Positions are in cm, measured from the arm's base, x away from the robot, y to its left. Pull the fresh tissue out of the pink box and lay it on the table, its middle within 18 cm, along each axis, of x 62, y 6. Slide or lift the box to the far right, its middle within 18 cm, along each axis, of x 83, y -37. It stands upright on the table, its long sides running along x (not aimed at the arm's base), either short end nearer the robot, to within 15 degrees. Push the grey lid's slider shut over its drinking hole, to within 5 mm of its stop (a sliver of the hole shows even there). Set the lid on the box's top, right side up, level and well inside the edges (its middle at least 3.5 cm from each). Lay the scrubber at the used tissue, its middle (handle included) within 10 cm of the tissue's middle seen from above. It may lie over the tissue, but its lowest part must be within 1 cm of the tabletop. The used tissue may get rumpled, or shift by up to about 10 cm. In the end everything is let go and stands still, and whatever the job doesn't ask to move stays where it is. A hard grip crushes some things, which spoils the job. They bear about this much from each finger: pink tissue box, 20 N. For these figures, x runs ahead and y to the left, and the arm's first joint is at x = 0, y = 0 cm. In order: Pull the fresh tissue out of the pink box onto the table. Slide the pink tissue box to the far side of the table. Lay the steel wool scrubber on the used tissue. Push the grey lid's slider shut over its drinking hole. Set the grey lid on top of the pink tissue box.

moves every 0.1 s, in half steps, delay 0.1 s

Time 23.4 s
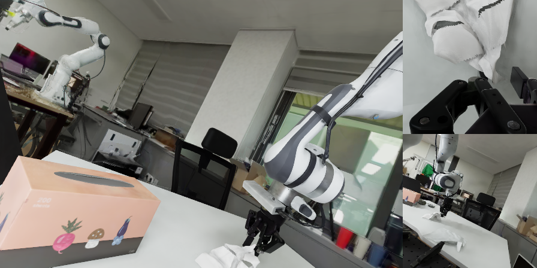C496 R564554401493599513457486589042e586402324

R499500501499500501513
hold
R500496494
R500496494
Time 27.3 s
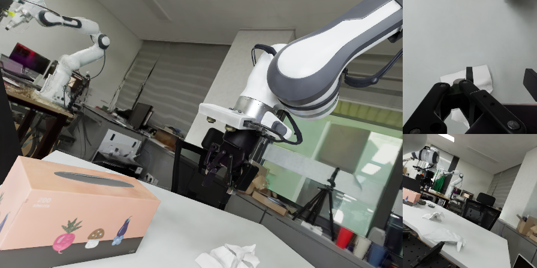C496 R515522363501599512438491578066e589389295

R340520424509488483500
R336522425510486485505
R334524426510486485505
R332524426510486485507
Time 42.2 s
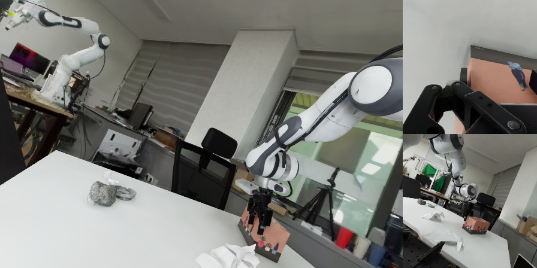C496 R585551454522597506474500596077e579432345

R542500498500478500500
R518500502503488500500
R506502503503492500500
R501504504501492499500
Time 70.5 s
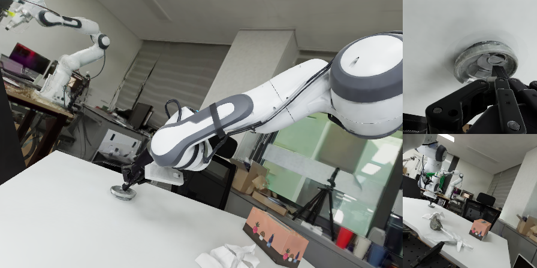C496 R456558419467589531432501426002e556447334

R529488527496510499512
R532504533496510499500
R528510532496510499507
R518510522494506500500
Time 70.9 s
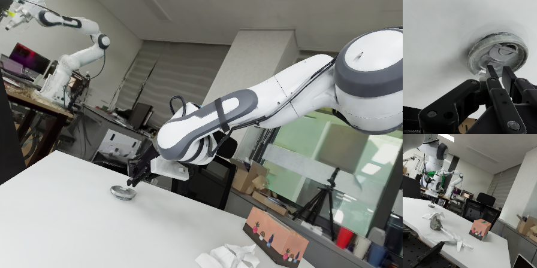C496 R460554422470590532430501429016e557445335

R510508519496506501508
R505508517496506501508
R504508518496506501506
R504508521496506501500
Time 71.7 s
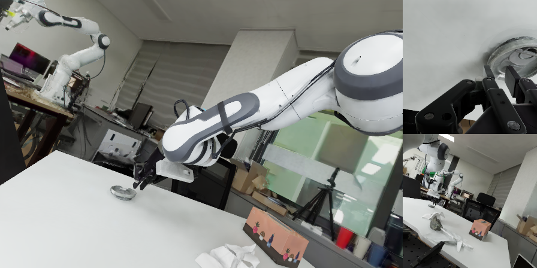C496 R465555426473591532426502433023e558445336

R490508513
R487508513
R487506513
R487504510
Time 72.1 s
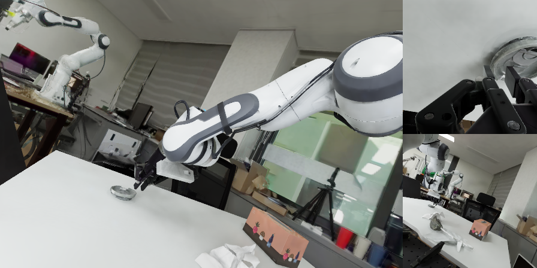C496 R465556427473591532425501434023e558446336

R490502507
R493500501
R496498499
R499496499
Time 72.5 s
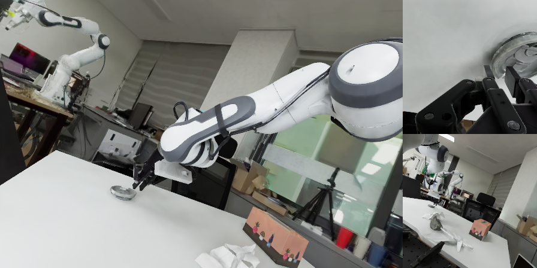C496 R464557429472591532425500434023e558448337

R500496497
R503498497
R503500497
R503500497
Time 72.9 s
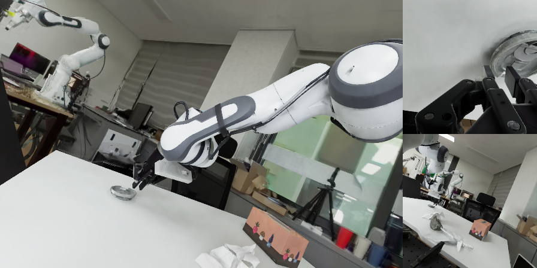C496 R463556429472591532425500434023e558448337

R503500497
R503500497
R503500497
R503500497
R503500497
R503500497
R503500497
R503500497
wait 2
R501496499
R501496499
R501496499
R494506503500504500500
R491514506500506500500
R490518507500508500500
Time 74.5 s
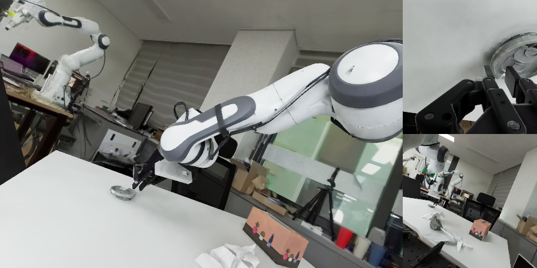C496 R464557428472591531425500434023e558448337

R489524508500508500500
R487528510501506501500
R487530513
R486532514
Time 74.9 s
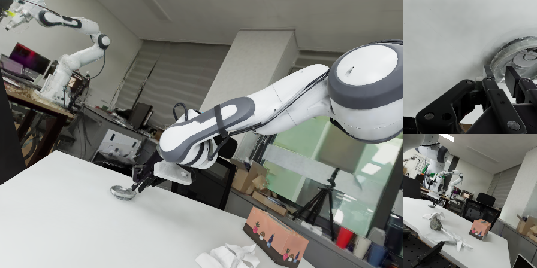C496 R464559428473591530424499434023e558449337

R484526515504504501500
R484524515504504501500
R484522515504504501500
R484516515504504501500
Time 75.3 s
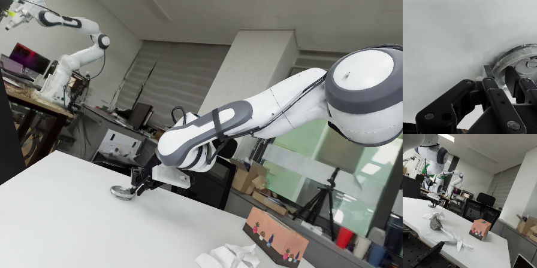C496 R464561427473592530424499435023e557451337

R484514515504504501500
R484512515504504501477
R484510515504504501477
R486510514504504501480
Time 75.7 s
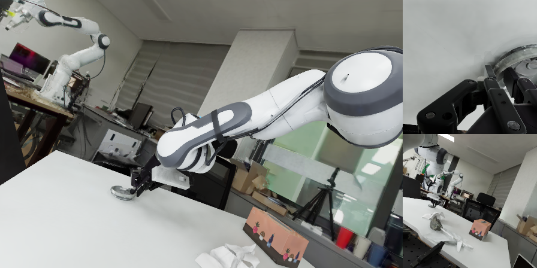C496 R464562428473591530424499435015e557452337

R486510514504504501490
R487510513504504501491
R490510510503502500491
R491510508
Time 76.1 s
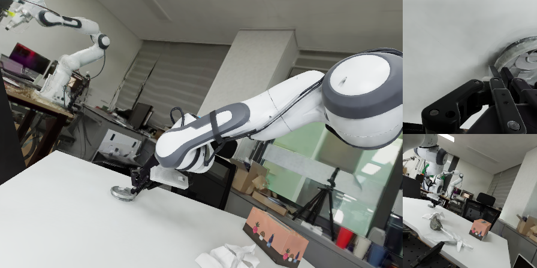C496 R463562428473591531424499435010e557453337

R493510507
R496510507
R496510507
R497510506
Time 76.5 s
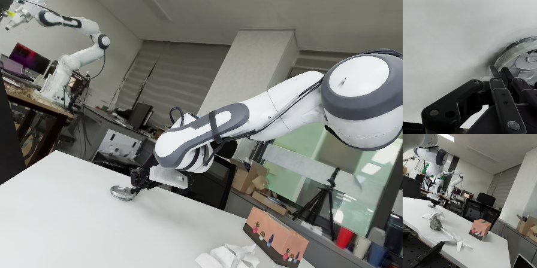C496 R463562429473591531424499435010e557454337

R497510506
R497510506
R497510506
R497510506
R499510504
R499510504
R499510504
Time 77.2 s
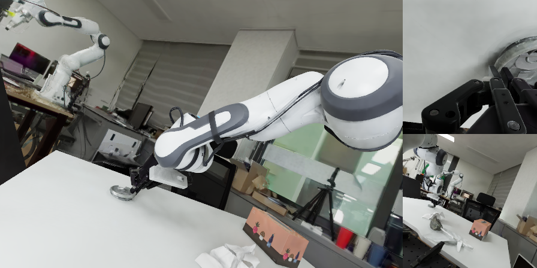C496 R462562429473591531424499435010e557453337

R499490504
R499468504
R508422506
R517376509
R559352518501510499491
R606348523499516499491
R655368528497522497491
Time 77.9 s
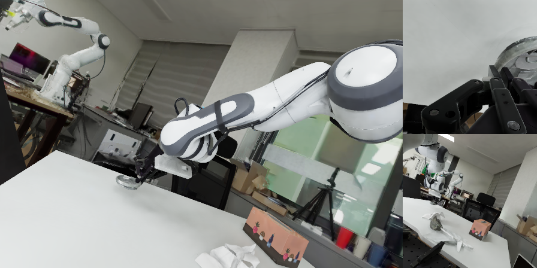C496 R463550433472590534422500437010e558447337

R688388527496526496491
R702404525496526499491
R702412519497526500491
R698420518499528501491
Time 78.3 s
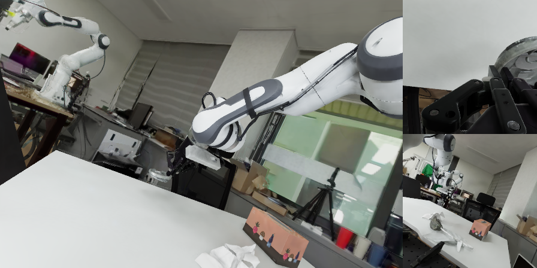C496 R487536442478591536415501447010e567430337

R694426516500528503491
R692436517500528503491
R691444519501528504491
R689448523501528504491
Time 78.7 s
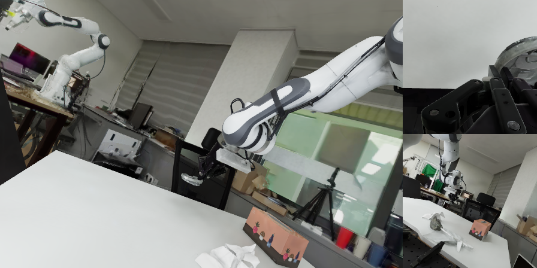C496 R516529449485591538408501461010e578418336

R689450526501528504491
R686452529503528503491
R685450530503526503491e556454480
R681454531503526503491
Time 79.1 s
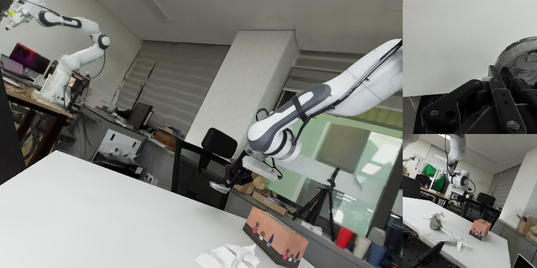C496 R545525457491592539403500477010e587412336

R679456533504524501491
R676464533504524501491
R678472534503524503491
R678484537503522503491
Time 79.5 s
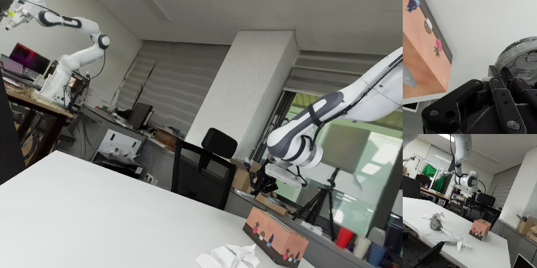C496 R573522464497591541400500493010e594410337

R678492540501520501491
R670502544501516501491
R660510551503514500491
R634514549503512500491
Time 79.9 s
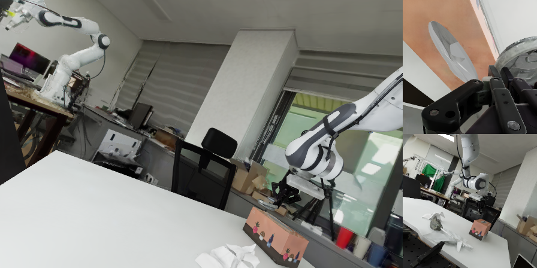C496 R601522469502591541400500506010e602411340

R610514547501510501491
R571508539
R543500533
R518494524
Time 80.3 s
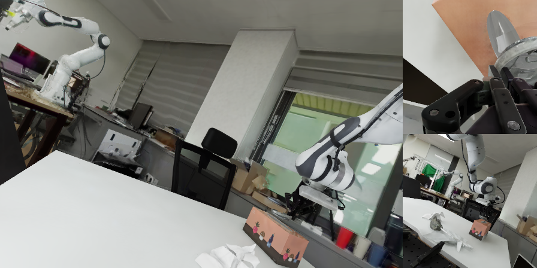C496 R619526474506591541401500513010e607415344

R504490518
R496488513
R494486511
R496486510
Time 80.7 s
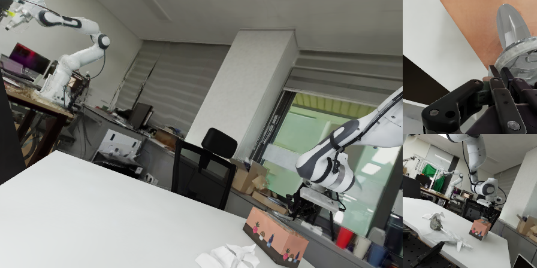C496 R621526475506591541401500513010e608417345

R497486508
R500488506
R501492504
R501494501
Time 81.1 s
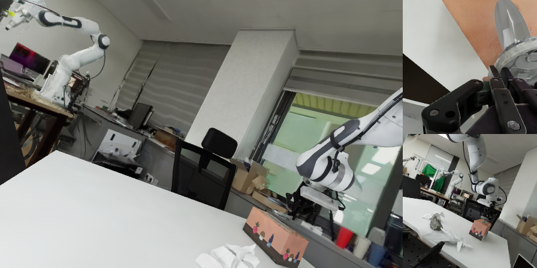C496 R620525476504591541401499512010e609417345

hold
hold
R497500497
R499500496
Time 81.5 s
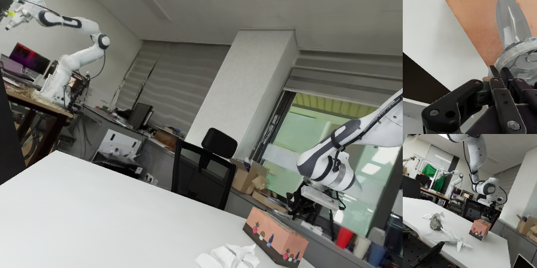C496 R620525477504591542401499511010e610417345

hold
hold
hold
hold
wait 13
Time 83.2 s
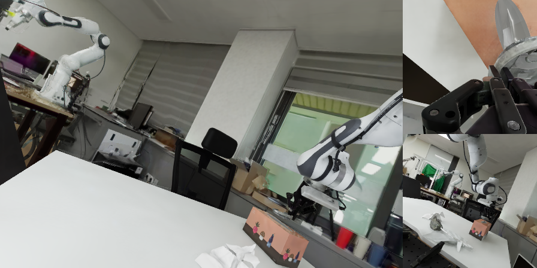C496 R620524476504591541401499511010e610417345

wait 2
R500510503
R501518501
R503522503
R503526506
R501528510
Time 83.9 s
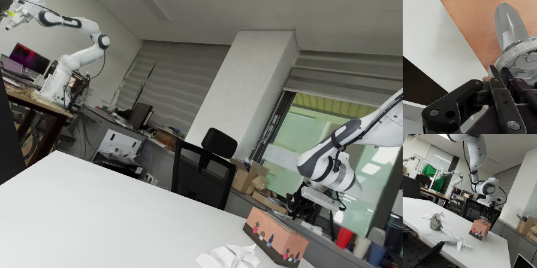C496 R620526475504591540401499511010e609417345

R501530513
R501526516
R501524516
R501522516
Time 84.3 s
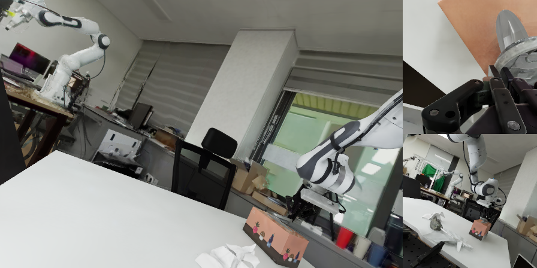C496 R620528474504592540401499512010e609417346

R500516517
R500514517
R500512517
R500510517
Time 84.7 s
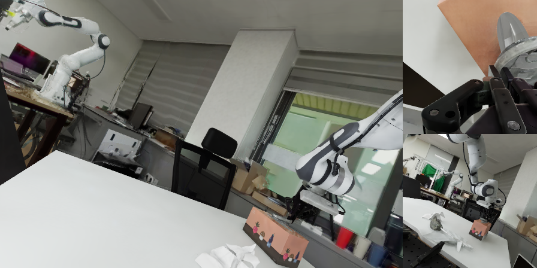C496 R620529474504592540401499512010e609418346

R500510517
R500510514
R498508513
R498504513
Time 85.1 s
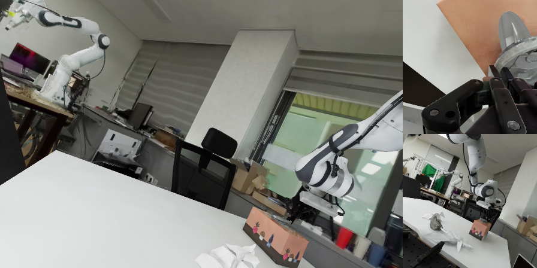C496 R621530475504591541401499512010e609419346

R498500510
R498496507
R499498504
hold
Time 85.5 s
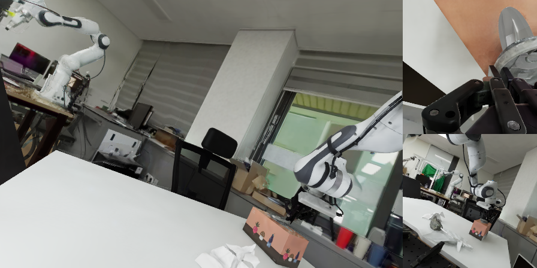C496 R620531476504591542401499512010e609420347

hold
hold
R501500496
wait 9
R500500497500502500515
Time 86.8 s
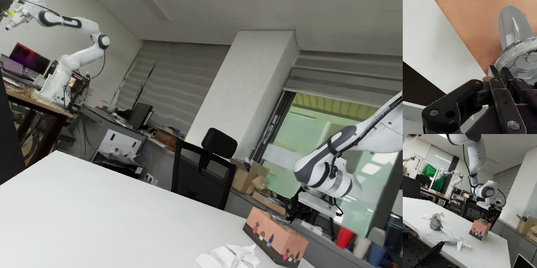C496 R620531477504591542401499511010e609420347

R500498497500502500515
R500498497500502500515
R500498497500502500506
hold
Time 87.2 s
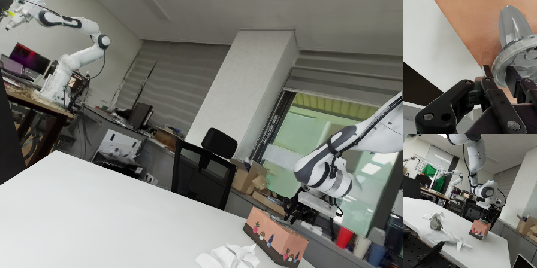C496 R620531477504591542401499511025e609420347

hold
hold
hold
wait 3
R500484497
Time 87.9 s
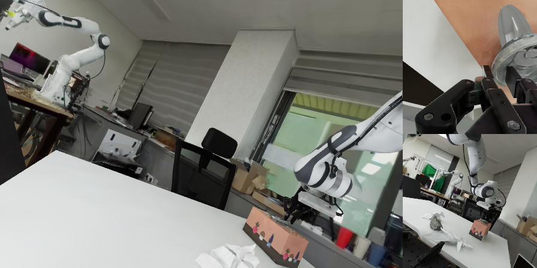C496 R620530477504591542401499512025e609420347

R500466497
R500426489
R500394480
R501388466
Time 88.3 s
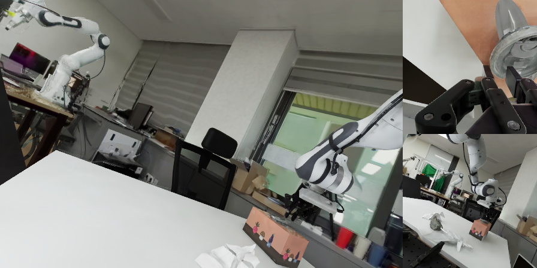C496 R620525477504591542401499512025e609417345

R501396452
R501428452
R502454456
R502482470
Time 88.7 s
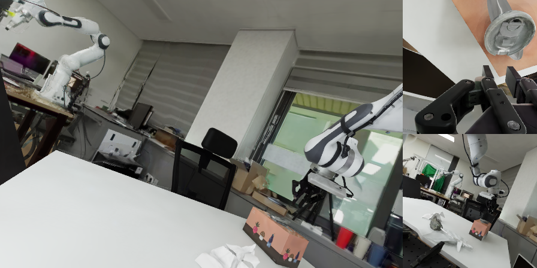C496 R620510473503591542401497513025e609408338

R505496482
R506504492
R506506497
R506504500
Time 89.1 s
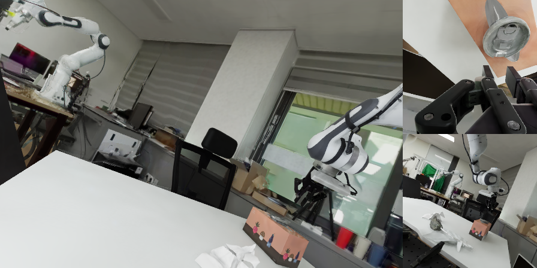C496 R619508470503591542401497513025e609406335

R506502500
R504500501
R504500501
hold
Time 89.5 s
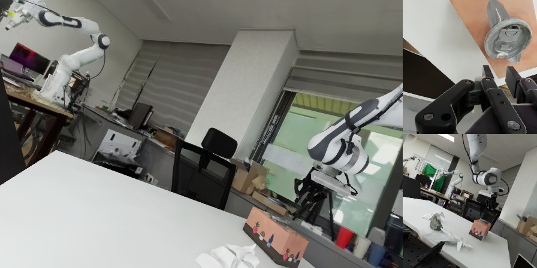C496 R620508470504591541401498512025e609406335

hold
hold
hold
hold
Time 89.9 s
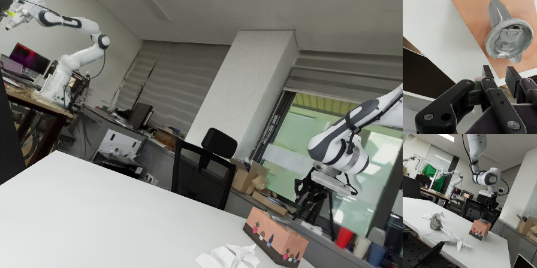C496 R620508470504591541401499512025e609406335

hold
hold
hold
hold
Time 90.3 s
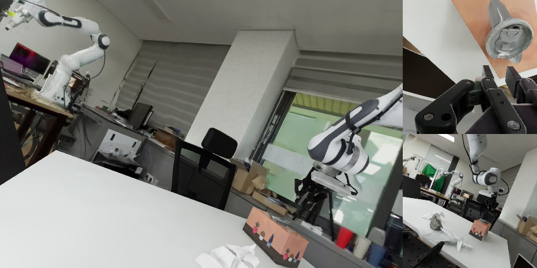C496 R620508470504591541401499512025e609406335

hold
hold
hold
hold
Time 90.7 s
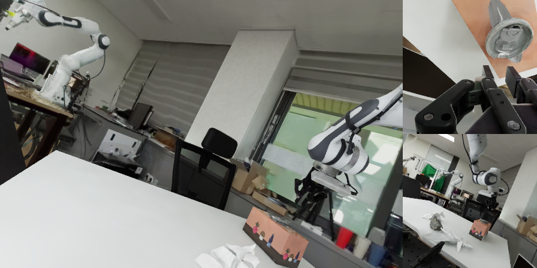C496 R620508470504591542401499512025e609406335

hold
hold
hold
hold
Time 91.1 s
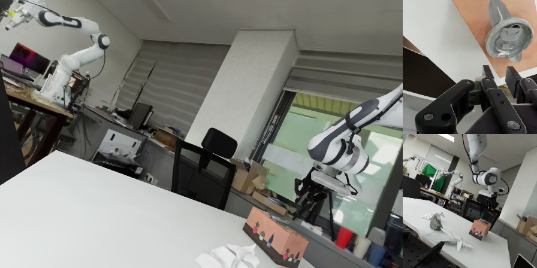C496 R620508470504591542401499512025e609406335

done
